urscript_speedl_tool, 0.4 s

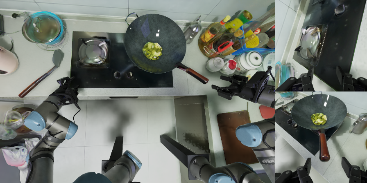R 475 551 137, -44 76 48, 75 1 66, 72. L -310 734 160, 20 68 70, 28 65 -71, 56. Camera 848, 10 98 14, 99 -10 0

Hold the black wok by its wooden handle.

speedl(in_tool([-0.006, 0.000, 0.083, 0.05, 0.04, -0.09]), a=5) # right
rq_move(46) # right
speedl(in_tool([-0.253, -0.054, -0.068, -0.15, 0.26, -0.60]), a=5) # left
rq_move(91) # left
